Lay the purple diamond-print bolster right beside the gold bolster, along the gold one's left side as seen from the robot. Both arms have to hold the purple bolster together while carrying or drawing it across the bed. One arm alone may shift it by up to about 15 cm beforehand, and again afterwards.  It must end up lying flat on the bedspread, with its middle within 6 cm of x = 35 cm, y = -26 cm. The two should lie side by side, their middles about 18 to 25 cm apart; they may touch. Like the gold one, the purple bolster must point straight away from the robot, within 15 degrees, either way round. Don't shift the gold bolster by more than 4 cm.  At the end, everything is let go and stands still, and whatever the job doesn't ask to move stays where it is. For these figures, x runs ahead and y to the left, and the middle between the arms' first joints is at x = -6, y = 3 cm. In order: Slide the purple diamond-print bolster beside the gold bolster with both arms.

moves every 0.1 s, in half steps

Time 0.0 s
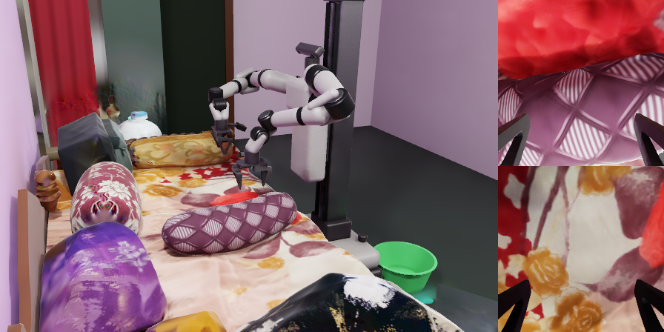C520 R470660740500600503530503405089e506595815 L501667652499600499594501534089e570581618

R500500487501504498500 L499494496
R500500475499506497500 L499488491502498501500
R499498466497508497500 L500484487
R497496467499508497500e483500483 L496480486503498503500
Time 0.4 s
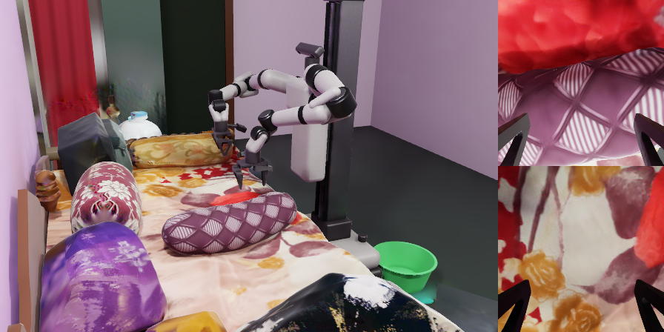C520 R471662737504600504526503404089e504599813 L501666650499600500593501536089e572579619

R497496467499508497500e481492481 L497480490e509466510
R487490466497508503500 L498482489502498501500e507464511
R485490465497508503500 L493480485499498502500
R495500477 L489482496
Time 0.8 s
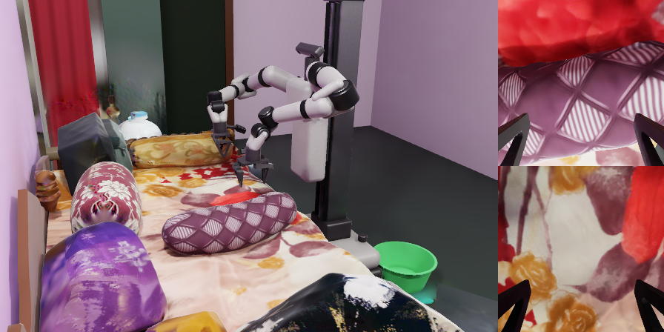C520 R471661731505600502521501402089e501599810 L502663648499600502593500537089e574574620

R497500478501506498500e486484485 L496490492503500503500
R495498473501508498500e483476481 L495490483
R487490466497508503500 L497490480501496503500e509478510
R484488462495508502500 L497490480e507476509
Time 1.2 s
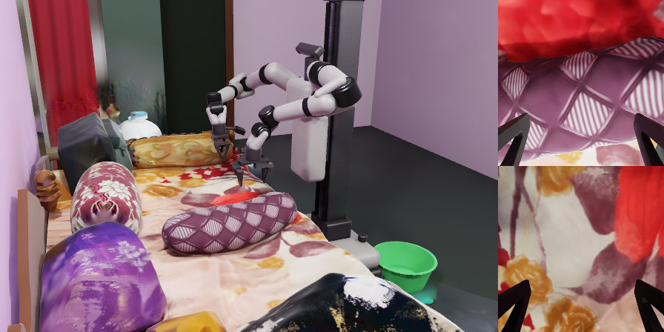C520 R470661726508600502516501401089e498598806 L502662645498600503592500538089e576572621

R495498466496508499500 L494488481501498503500
R499502468499508497500e483486477 L492488487503500503500
R499500468501508498500e483476477 L496490482504496501500
R488490474499506504500 L496492482
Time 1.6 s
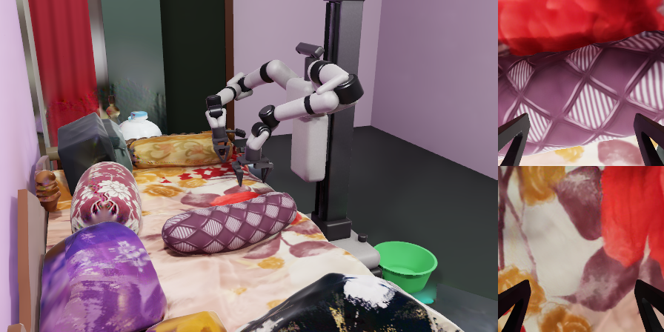C520 R471662721511599502511501401089e496598803 L501660642497600505592501539089e577569622

R484486473497506503500 L497494484
R494496470496506499500 L499496485504500501500
R495500466497508497500e485486476 L497496480
R499498466499508497500e483478475 L497496478502496501500e506486506
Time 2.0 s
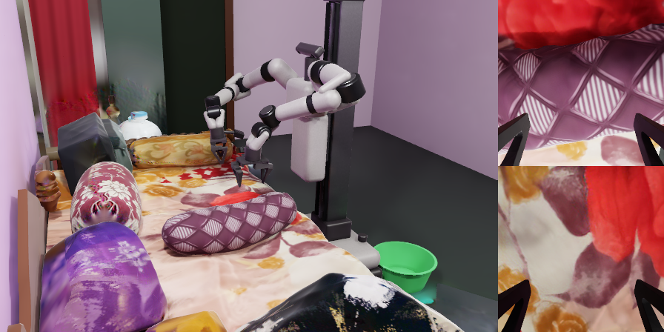C520 R471663716513599501506500400089e493598799 L501660639496600506592501540089e579569622

R493490466497508501500 L500498481e504488508
R491486461496508501500 L496494482501498503500
R498496463497508497500 L492494487
R499500474499506497500e488482479 L494496487503498503500
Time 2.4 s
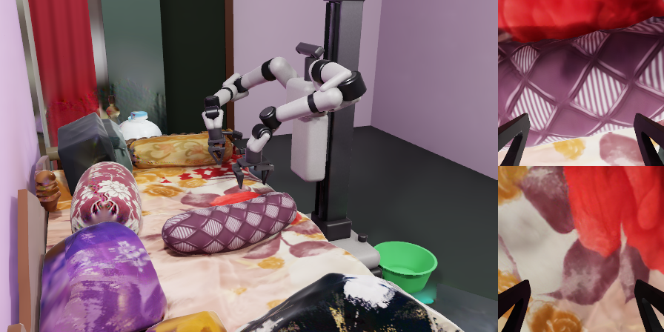C520 R470662709514599499501499400089e491597795 L501660636496600507591500541089e579567623

R502500477499506497500e488474479 L494496481
R494492470496508499500 L496496482
R491488461496508501500 L497498480502496501500
R497494461496508499500 L497500478
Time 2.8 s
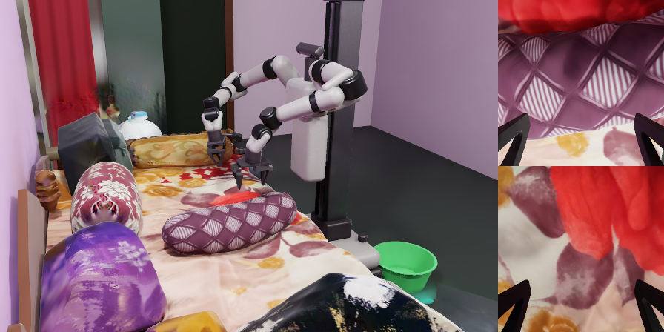C520 R470662704516599498496499400089e489595791 L500659633495600508591502542089e580567623

R498496463497508497500e487490472 L498500480504498501500
R497498467499508496500e487484472 L502500482504498501500
R496494464498508499500 L501500479504496501500
R495492471496506501500 L500500487
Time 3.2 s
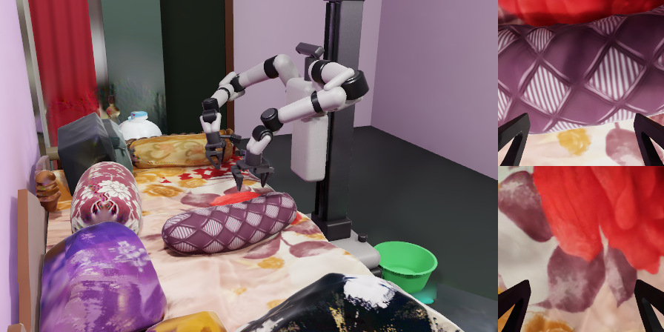C520 R469663699518598497491499400089e486595786 L500659629493599509590502544089e581567623

R499496472496506499500 L498500487
R497498471497508497500e492490476 L498500487504498499500
R499498466497508497500e489488471 L498500480
R496494463498508499500 L501502479504498501500
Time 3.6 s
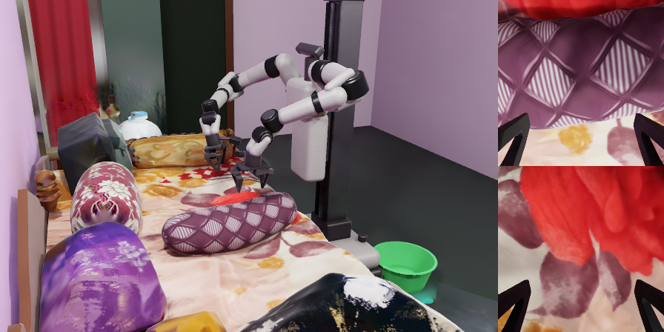C520 R470663694521598496486499401089e485594782 L500659626493599511590502544089e582567623

R495492460496508499500 L500502481
R498496463497508497500 L501500479504496501500
R497496465497508497500 L498498480
R499496474499506497500e495488479 L498500487
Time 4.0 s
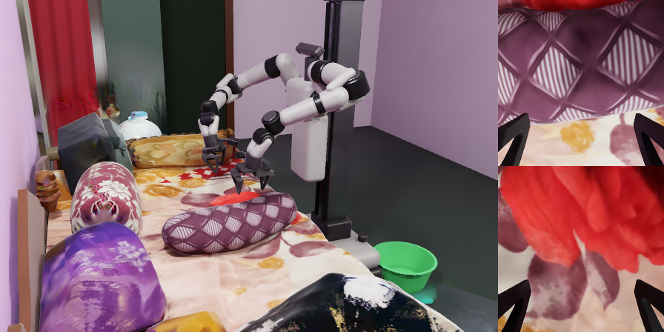C520 R469663688522597494481498402089e483595778 L499659622492599512589502546089e582567623

R500498475499506497500e495486477 L500500487503498499500
R495496471498508499500 L500500487504498499500
R494492462496508499500 L498500482
R499494461495508496500 L500502481504498501500
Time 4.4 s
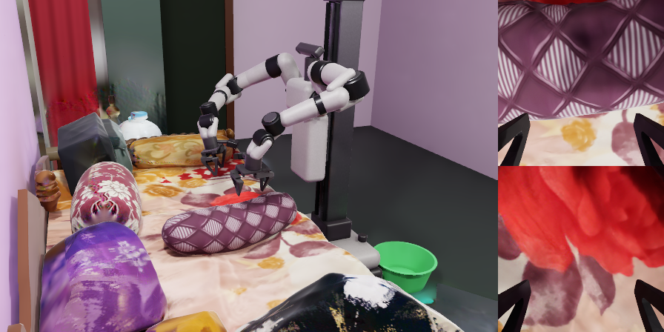C520 R469663683524597493476499403089e482595773 L499659619491599513588501547089e582567623

R498496463497508497500 L500502481
R500500464497510497500 L500500481504496501500
R500500464497510497500e495496471 L498500480
R500496475497506497500e497490478 L501500485
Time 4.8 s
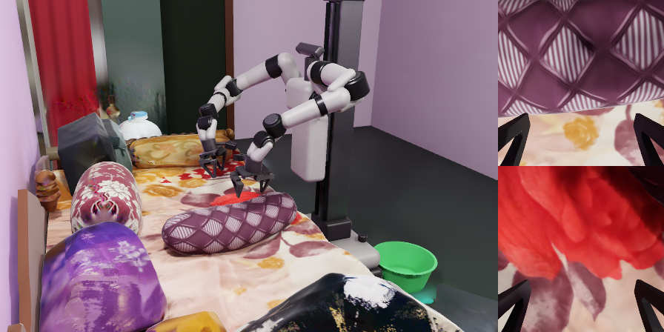C520 R469664677527596490470499404089e481596768 L499659615490598514588502548089e582567622

R496496475498506499500 L500502487503498499500
R496494469498508499500 L499502485504498501500
R498496463497508497500 L498502480
R499494461497508497500 L499502485504498501500
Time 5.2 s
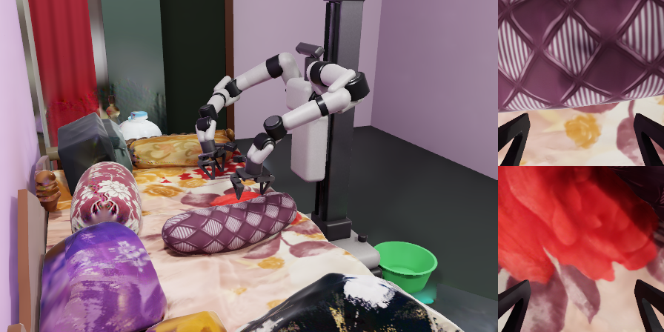C520 R468663672527596489466499406089e481596764 L499660612490598516587501549089e582568622

R498496463497508497500 L500502483
R502500465497508497500 L498500480504498499500
R500498464497508497500 L500502481
R500498475497506497500e499494478 L498502489504498501500
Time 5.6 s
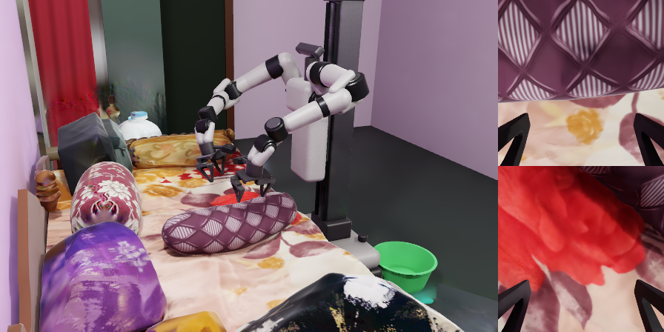C520 R469664666529595487461499408089e481598759 L499660608489598517586501550089e582568622

R500496475497506497500e499494478 L498504493
R495496471498508499500 L496504488504498501500
R496496463498510499500 L496504482
R499494460497508497500 L495504483504498501500
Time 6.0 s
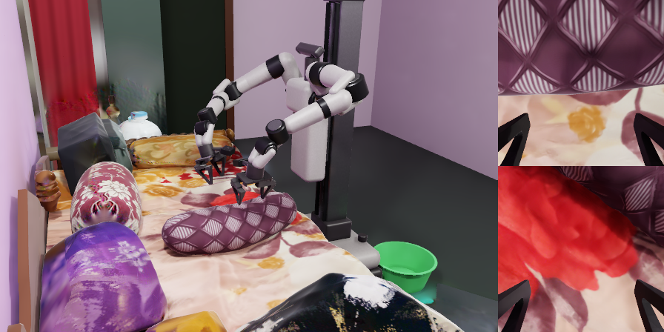C520 R468664661530594485457500410089e481598755 L499660605488598518585501552089e581569621

R499496461497508497500 L495506490
R499498466497510497500 L496506488504498501500
R501498468497508497500 L495506490
R499498474496506499500 L494504492504500501500
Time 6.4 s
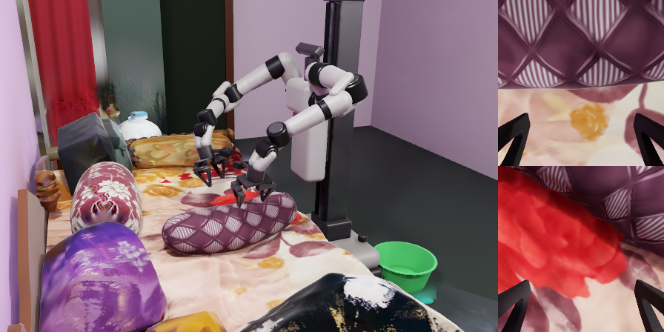C520 R469664656532593483453500412089e481599750 L499661601487597519585501553089e580570621

R496498475496506499500 L495504496
R496498475498506499500 L495506496504500499500
R496498475499508497500 L496506494
R500498477498506499500 L495504496504500501500
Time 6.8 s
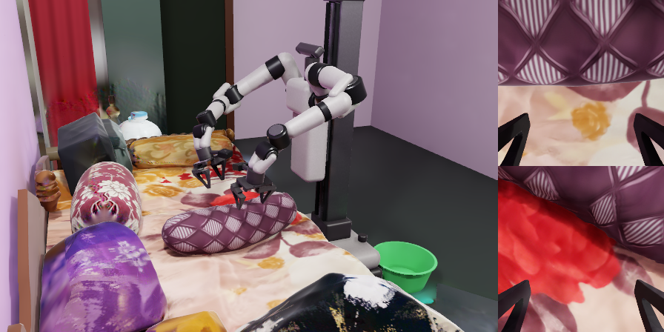C520 R468664652533593481449501414089e482600746 L499662599487597520584500554089e580571620

R498498480498504499500 L495504496
R496498482498504499500 L495504496
R495498483 L495504496504500501500
R496498486498504499500 L494502498
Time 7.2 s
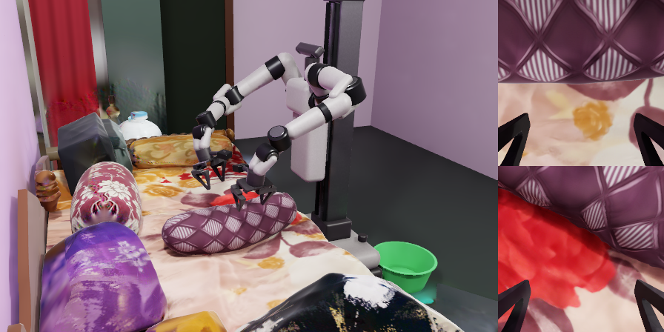C520 R469664649534592480448501415089e482600744 L499662598486597521584500554089e579571620

R496500486 L494502498
R494500487498506499500e502492488 L496502501
R496498488e502490488 L496502501502500501500
R498496487 L496504501
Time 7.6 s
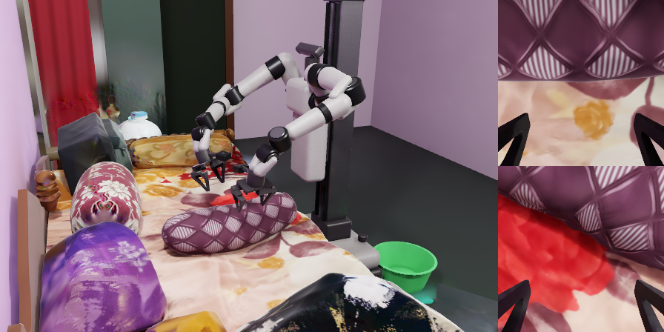C520 R468665647534592479446501416089e482600742 L499663597486597521584500554089e579572620

R497494484497504501500 L494504498
R497496484 L492502497504500501500
R496496486 L494502498
R495496485498504499500 L496502501
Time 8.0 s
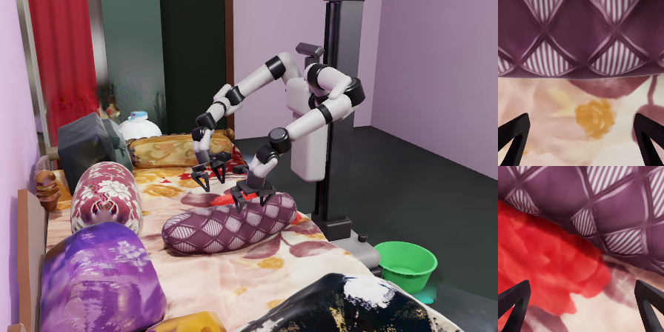C520 R468664645534591479445501417089e483600740 L499663595486597521584500555089e578572620

R495496483 L496504501
R496496488500504500500 L494502500
R498498493 L495502502
R498498495 L494500504
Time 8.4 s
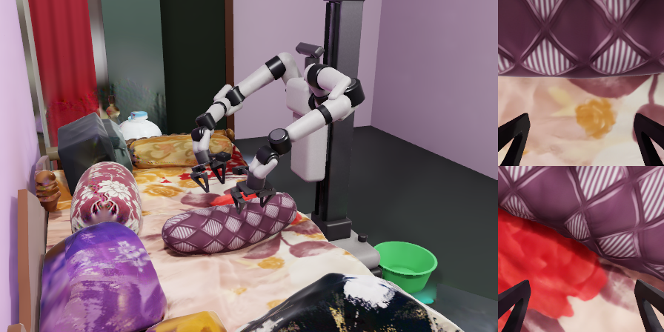C520 R469664643535591478443502418089e483600738 L499663595486597522584500555089e578572620

R494498498 L494500504
R494498498 L496502505
L496502505
L497502503
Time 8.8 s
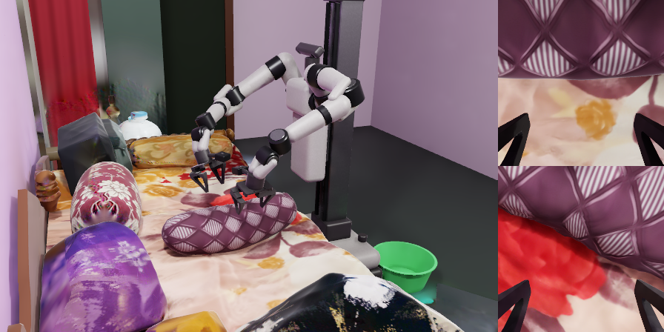C520 R468664643534591478443501418089e483600738 L499664595486596522584500554089e578573620

hold
hold
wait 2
R501512503500506500500 L499512502502498501500
R503524503500510500500 L501522504504500501500
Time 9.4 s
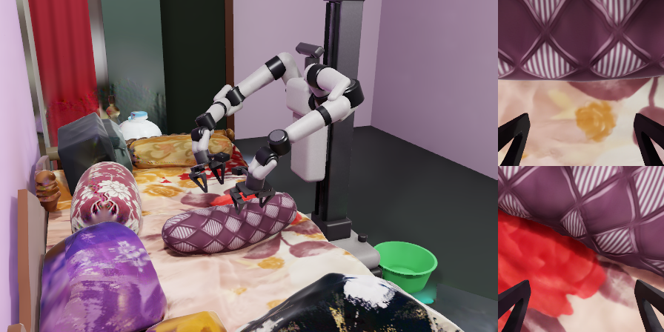C520 R467665643533591477440501420089e483601738 L499665595486596523584499554089e577573619

R507532505498510499500 L500532506503500503500
R509534505498510499500 L496532505503500503500
R504532508500510500500 L496532505
R506532506501510498500 L496532505503500503500
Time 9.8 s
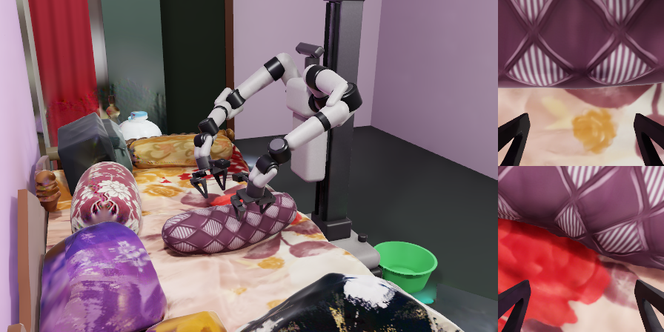C520 R468671644531592474435501424089e484604740 L499671597485595526584498554089e576576618

R509530503500510500500 L496530505
R509520503 L498518499
R508520503499506497500 L496518499501500503500
R503524499499510497500 L494522498
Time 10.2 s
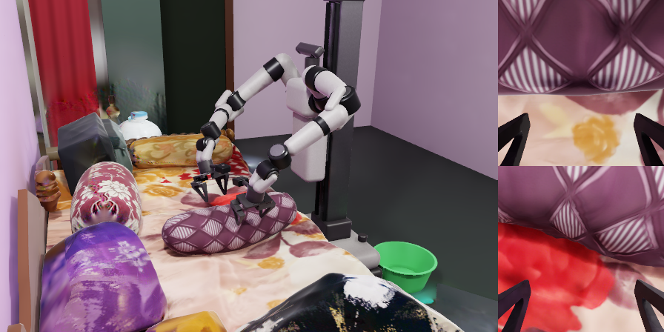C520 R468675644529592472431500428089e484606740 L498675597484595528584499554089e574579618

R506532500501512498500 L497532501503500503500
R507532498501510498500 L499534504
R507532498498510499500 L498532499502500505500
R505532498498510499500 L496530499
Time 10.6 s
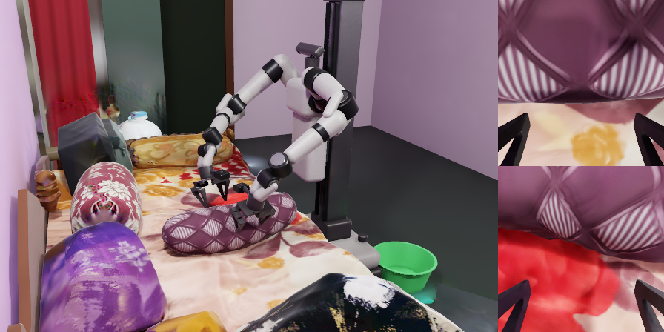C520 R468681644527591470425500434089e485610740 L498681598482594530584499554089e573583617

R506530500501508498500 L496528499
R507528498501512498500 L496528501503500503500
R506530496500514500500 L493528502504502506500
R508530496500514500500 L498530499
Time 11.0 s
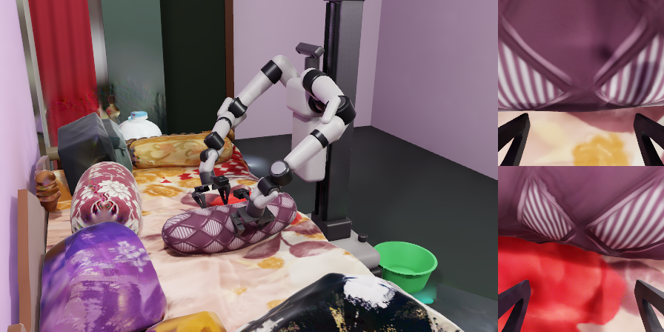C520 R468687644524591468419501441089e486613740 L498686598480592533585499553089e571587617

R510528497500514500500 L499530504501500503500
R508526496500512500500 L495524502503502503500
R510518497499506497500 L496514499
R510514495 L500514500
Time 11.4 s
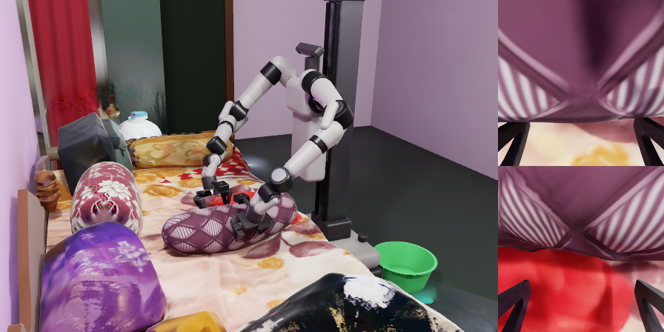C520 R469691643522592466415501447089e487616739 L497690599479591535585499553089e569590616

R506514494 L497516503
R507514492 L496518505
R508512490 L496516505
R506510489 L495512502
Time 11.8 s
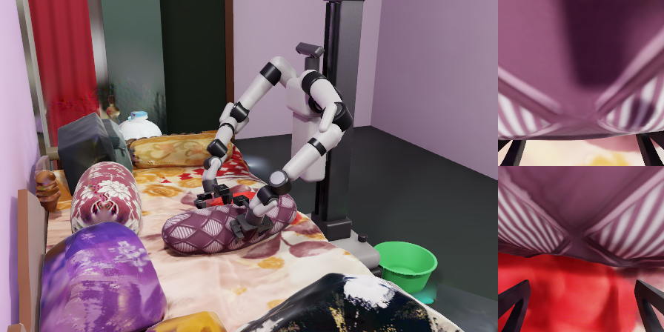C520 R470694643523592467415502448089e488617737 L497693600480591536585498553089e569592617

R506508489 L496510501
R508506488 L495506502
R508502488 L494506504
R508502488 L495506502
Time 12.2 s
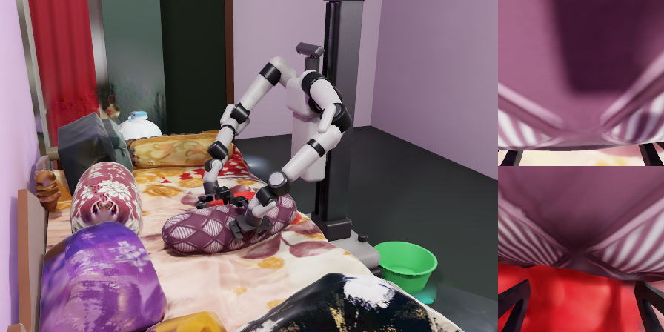C520 R471695641523591467415502448089e489618736 L496694601479591536585499553089e568593617

R507504487 L494508506
R506504489 L495508507
R508500488 L495506507
R507498487 L497504508
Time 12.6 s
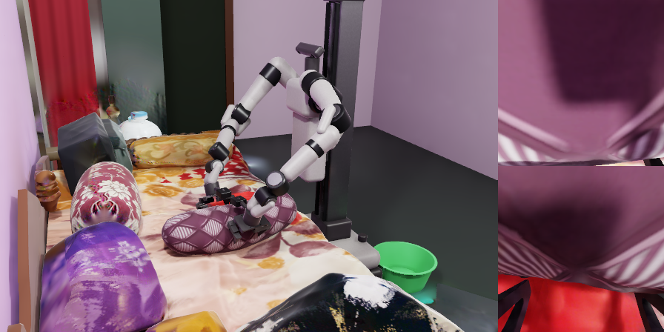C520 R472696640523591467415502448089e489618734 L494694602479591535585499553089e568593617

R507498487 L495502507
R506500489 L495502507
R508500488 L496504511
R508498488 L495504513
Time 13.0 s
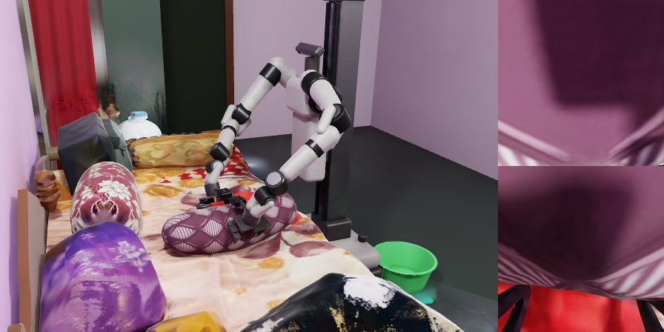C520 R472696639522592467415502448089e490618733 L494695602479591535584499554089e568593617

R508498490 L496502511
R508498490 L498502512
R510498491 L498504512
R510498491 L498504512
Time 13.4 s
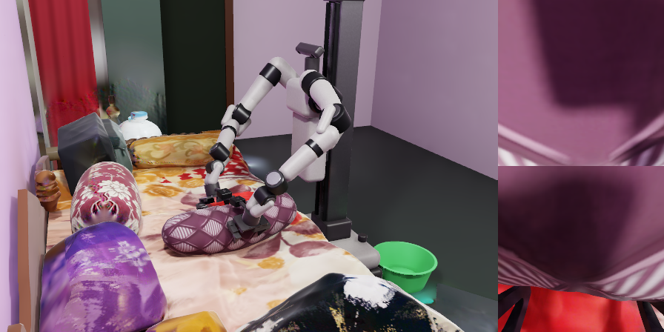C520 R472696639522592467415502448089e490618733 L494695602479592534584499554089e568593617

R510498491 L499504510
R510498491 L499502510
R510498491 L499502510
R510498491 L499502510
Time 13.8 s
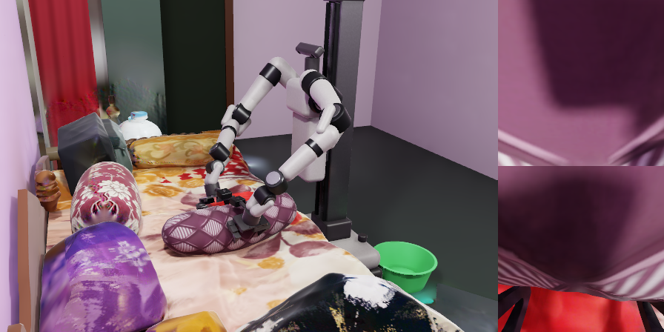C520 R472696639522592467415502448089e490618733 L494695602479592533584500554089e567593617

R510498491 L497500508
R510498491 L497500508
R510498491 L496500505
R510498491 L495500507
R510498491 L496500505
R510498491 L496500505
R510498491 L496500505
R510498491 L496500505
R510498491 L496500505
R510498491 L496500505
R506496502 L492500516
R502498513497500501500 L488498528
R497498520 L485500537
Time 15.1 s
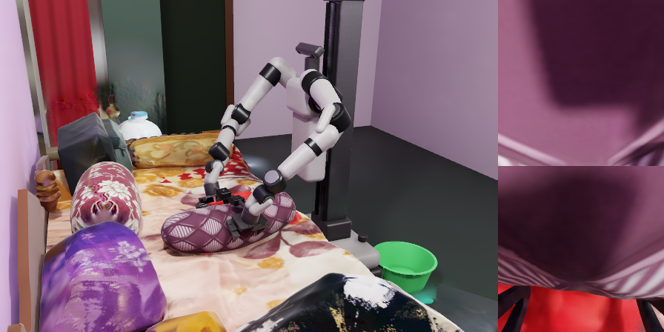C520 R471696641521592466414501449089e489619735 L493695605479592532584500554089e567592617

R498498523 L484500539
R501496522 L484500539
R498496523 L483500543
R496494522498500499500 L483502543504504501500
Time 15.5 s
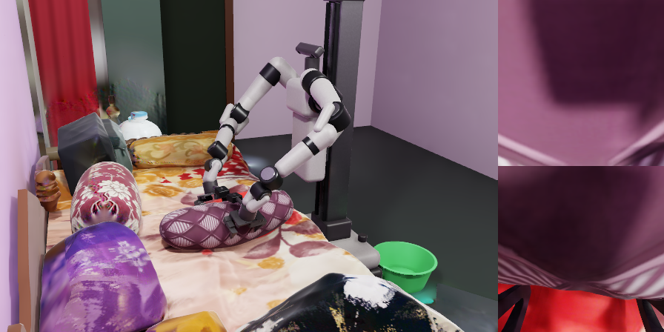C520 R469697646521592466414501449089e488619741 L491694609479592532585501553089e567592617

R499494521 L483502541
R499494521 L485502541
R499494521 L485502541
R498494523 L485502543
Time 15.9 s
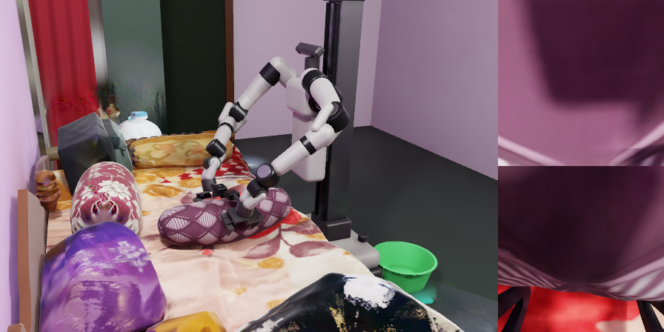C520 R467697652521592466413501450089e486619746 L488694615479592532585501552089e566592617

R496494522498500499500 L485502543
R497494520 L487502544
R499494521 L487502544504502499500
R499492521 L487504544
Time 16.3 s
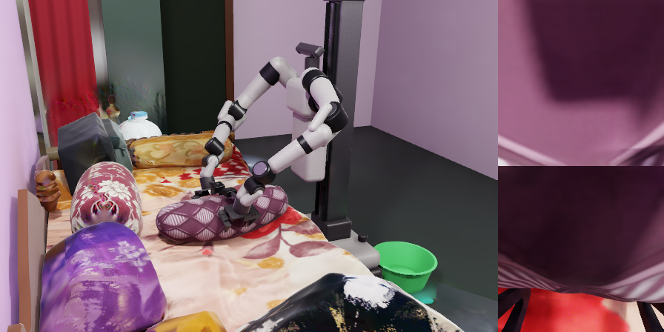C520 R465697658520592467413502451089e485618751 L486694620480592532586501552089e565592617

R500492517 L488504540
R501492515 L490504539504502499500
R501492515496498499500 L490504541
R500492517 L487504542
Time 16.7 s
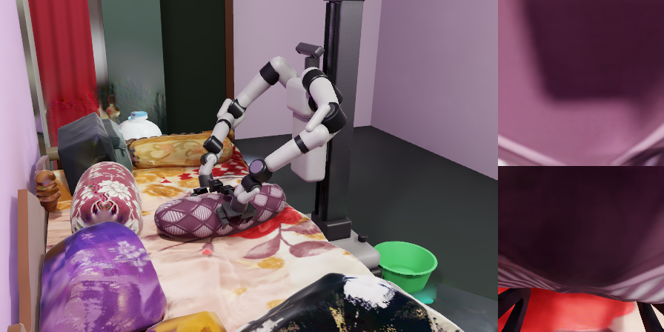C520 R463697663520592467412502452089e485617756 L484694626480592532586501551089e564592618

R498492518 L487502542504502499500
R500490517 L487502542
R500490517 L489502543
R501490515496498501500 L490502541504502499500
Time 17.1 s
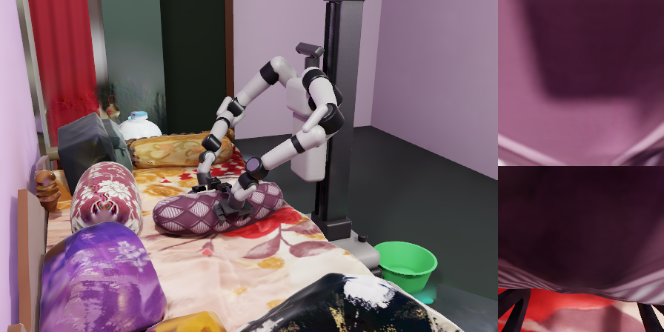C520 R461697669520592467412502453089e484616761 L481694631480592533586501550089e562593618

R502490511 L491502537
R504490512 L489502536
R504490514 L489502538
R500490517 L488500540503502499500
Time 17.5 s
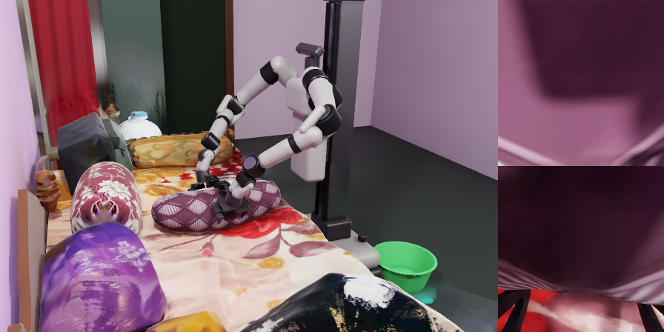C520 R459697674519592467411501454089e484615765 L479694637480592533587501550089e560594618

R501490515e502502524 L488500540
R503490516496498499500e504502525 L488500540
R502492513 L489500538
R501492515 L487498538504502501500
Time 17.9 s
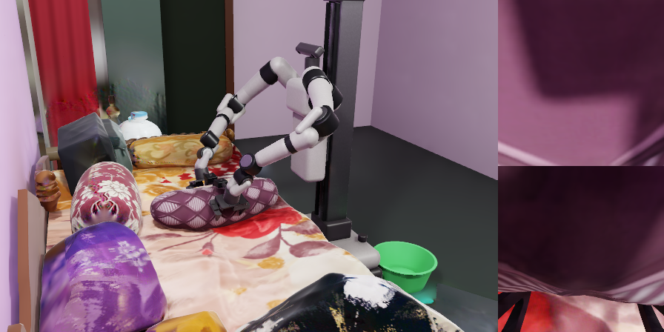C520 R457696680518593467411501454089e485614770 L477694642481592533587500549089e558595619

R504492512494496498500 L487498536
R504492514 L487496538
R502490511 L485496537
R502490513497498497500 L485496537
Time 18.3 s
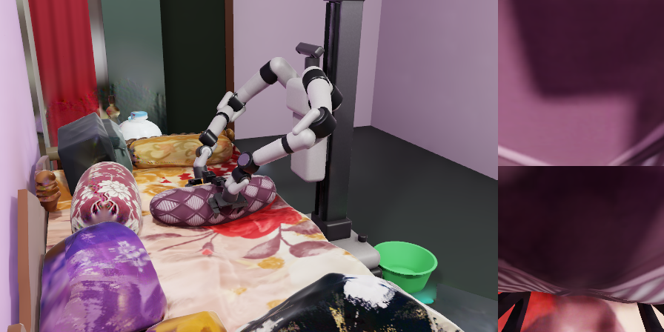C520 R455696685518592466411501454089e485613774 L476694648481592534587500548089e556597620

R503490516 L484496539502502501500
R503490516 L484496539
R503490516 L484496539
R504490514494498498500 L484496539
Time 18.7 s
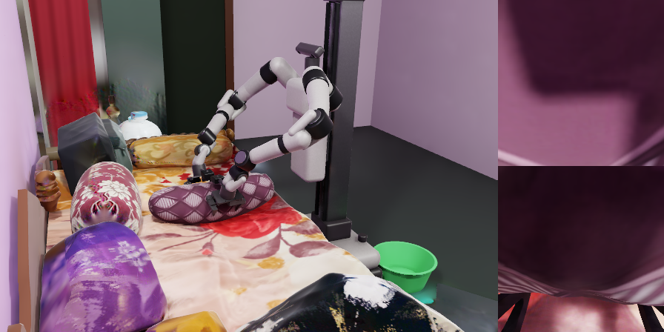C520 R454697691518593467411501455089e486612777 L474694653482592534588500548089e553598621

R505490510 L485496535504502501500
R503490510494498498500 L484496534
R503488510494496498500 L484496534
R500488511494496498500 L483496536
